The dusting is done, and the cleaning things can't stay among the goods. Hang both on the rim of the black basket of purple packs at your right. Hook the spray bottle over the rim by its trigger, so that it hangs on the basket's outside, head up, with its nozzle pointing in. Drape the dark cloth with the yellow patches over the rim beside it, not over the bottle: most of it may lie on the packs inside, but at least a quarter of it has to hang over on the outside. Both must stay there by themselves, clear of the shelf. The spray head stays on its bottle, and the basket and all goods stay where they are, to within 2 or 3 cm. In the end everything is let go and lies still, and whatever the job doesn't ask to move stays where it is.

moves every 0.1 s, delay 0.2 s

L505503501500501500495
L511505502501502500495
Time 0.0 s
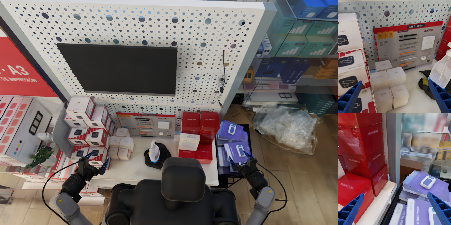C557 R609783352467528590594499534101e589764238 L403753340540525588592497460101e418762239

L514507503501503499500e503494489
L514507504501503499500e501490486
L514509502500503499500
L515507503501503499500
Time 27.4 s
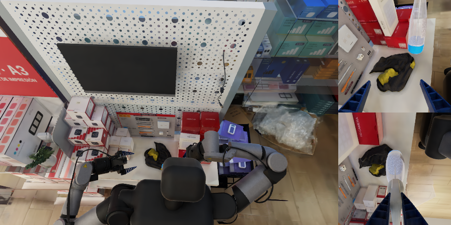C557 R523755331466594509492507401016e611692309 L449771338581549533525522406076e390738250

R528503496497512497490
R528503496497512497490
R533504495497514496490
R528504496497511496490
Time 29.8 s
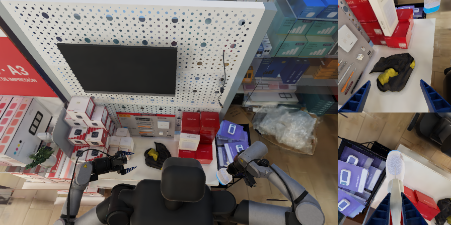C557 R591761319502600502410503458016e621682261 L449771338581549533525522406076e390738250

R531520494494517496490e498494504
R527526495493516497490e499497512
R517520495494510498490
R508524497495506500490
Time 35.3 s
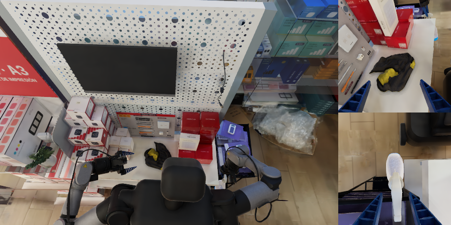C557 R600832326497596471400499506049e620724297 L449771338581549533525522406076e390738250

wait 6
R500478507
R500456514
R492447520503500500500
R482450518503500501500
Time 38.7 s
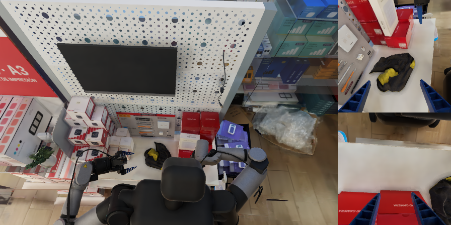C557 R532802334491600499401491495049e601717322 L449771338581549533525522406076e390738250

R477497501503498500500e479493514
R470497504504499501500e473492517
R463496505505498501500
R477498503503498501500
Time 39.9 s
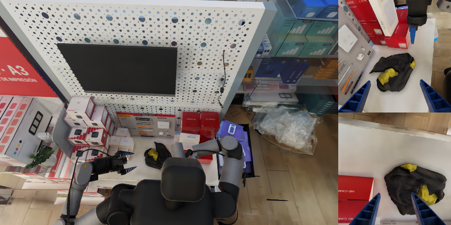C557 R501802342488599513401490488049e573715335 L449771338581549533525522406076e390738250

R481502513503499501505e480493503
R477505520504500500505
R471506523504500500500
R482504514
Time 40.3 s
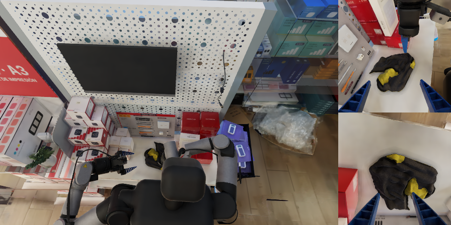C557 R491803348487598517402489486054e564715337 L449771338581549533525522406076e390738250

R484505516502500500500
R480507522503500500500
R477508524503500500500
R485505516
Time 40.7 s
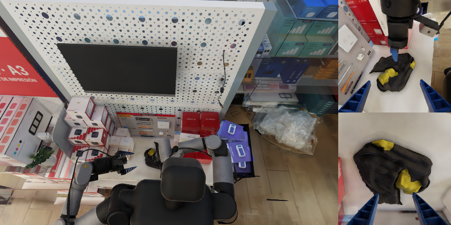C557 R483806356487597521402490485054e556717337 L449771338581549533525522406076e390738250

R489504514502500500506
R489505514502500500506
R489505514
R491504511501500501500
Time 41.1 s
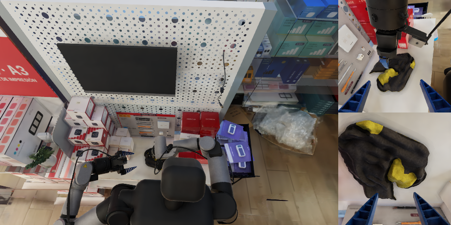C557 R478808362487596524402491484059e549719336 L449771338581549533525522406076e390738250

R493503508
R495503506
R496503505
R497502504501501500500
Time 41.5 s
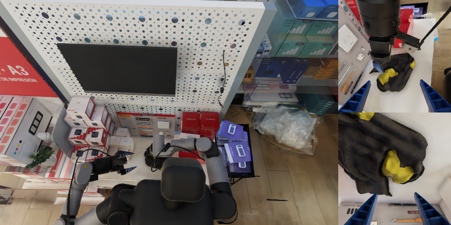C557 R475809367486596525402490484059e546721336 L449771338581549533525522406076e390738250

R497502504
R497502504
R497502504
R497502502
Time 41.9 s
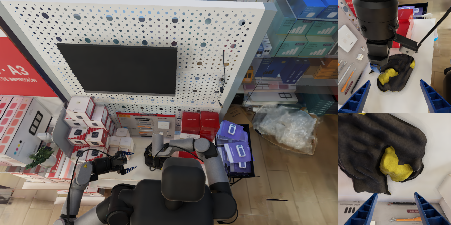C557 R473810368487596526402491484059e544721335 L449771338581549533525522406076e390738250

hold
hold
hold
hold
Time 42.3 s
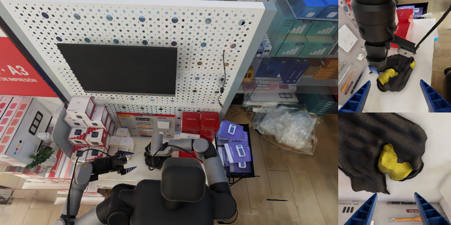C557 R473810369487596526402491484059e543723335 L449771338581549533525522406076e390738250

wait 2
R500515499
R501530499
R503524498
R502519499
R500520501
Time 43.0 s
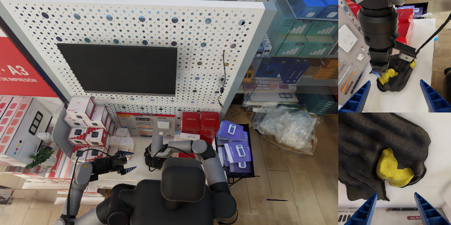C557 R473818368487596526402490485059e542726334 L449771338581549533525522406076e390738250

R502521499
R502516499
R501508500
R501503500
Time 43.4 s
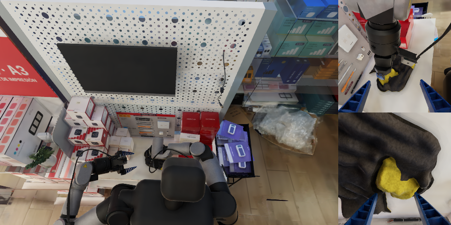C557 R473824368486596526402490485059e541730332 L449771338581549533525522406076e390738250

R500500500500499500460
R500500500500499500460
R501500500500500500460
R501500501500500500473
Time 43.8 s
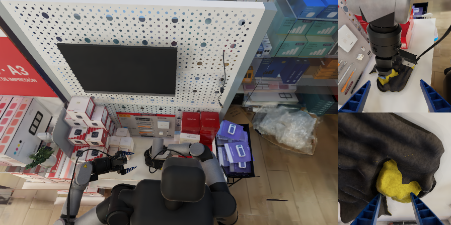C557 R473825368486596526402490484027e540730332 L449771338581549533525522406076e390738250

R501500501500500499486
R501500501500500499486
R500500500501500500486
R500485499
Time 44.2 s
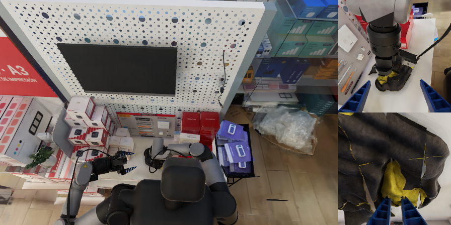C557 R473825369487596526402491484014e541730332 L449771338581549533525522406076e390738250

R501471498
R503460494498504500490
R505459488495508500490e511482507
R508458481493512500490e512482506
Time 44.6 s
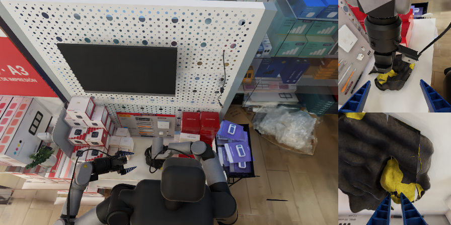C557 R474816366488596524401491487014e543725334 L449771338581549533525522406076e390738250

R510458475491515501490
R511458473491515500490
R511458474491515500490
R505474486495508501490e505478503
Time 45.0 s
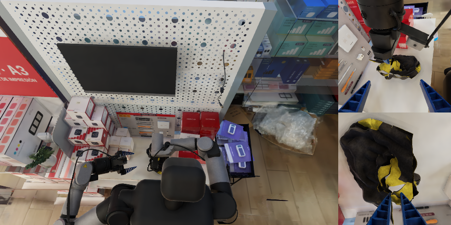C557 R479800356492599514401491509014e547718336 L449771338581549533525522406076e390738250

R501490498e501485501
R502498503
hold
hold
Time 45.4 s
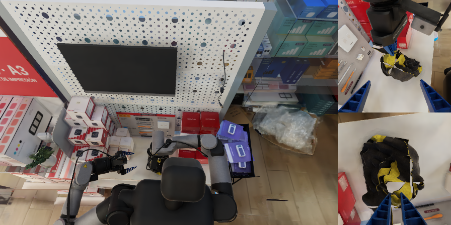C557 R480794352492599510402490516014e550712337 L449771338581549533525522406076e390738250

hold
hold
hold
hold
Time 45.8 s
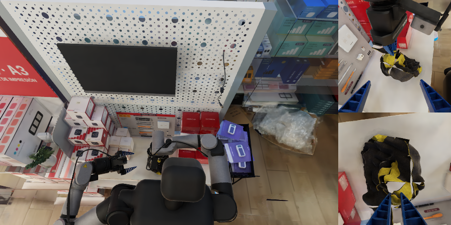C557 R480794352492599510402490516014e549713337 L449771338581549533525522406076e390738250

R499513508503499499490
R498526516506498499490
R498534516506498499490
R499524509503499499490
R499524509503499499490e492506498
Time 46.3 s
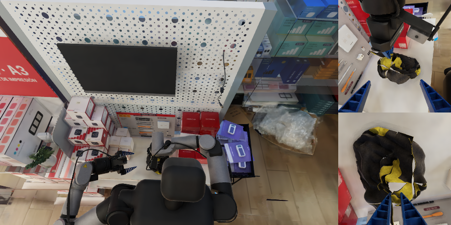C557 R479801358492598517401490514014e547715337 L449771338581549533525522406076e390738250

R498529514505498500490e491510497
R500531516506498499490
R500522509503499499490
R500519505502499499490
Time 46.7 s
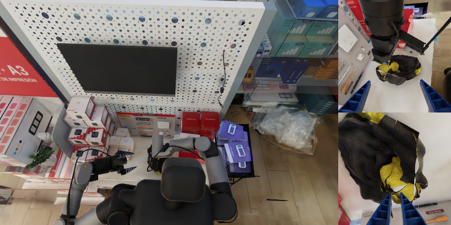C557 R479811364493597523401490511014e545719336 L449771338581549533525522406076e390738250

R500518505503499499490
R500518503503499499490
R500515502
R500512502501499500490
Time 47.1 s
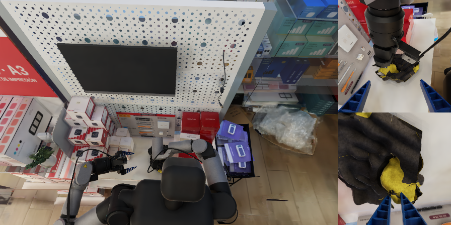C557 R479818366493596527401491509014e542723334 L449771338581549533525522406076e390738250

R500507501
R500506499
R500507499
R500508498e501511497
